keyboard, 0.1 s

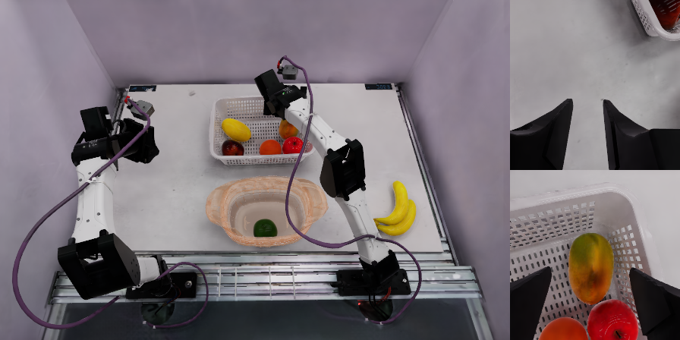R 96 830 719, 28 64 71, 96 -15 -25, 83. L -314 744 508, 31 65 69, 91 -1 -41, 35. Camera 959, -2 86 50, 100 2 0

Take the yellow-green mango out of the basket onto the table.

R> f1 L> x1
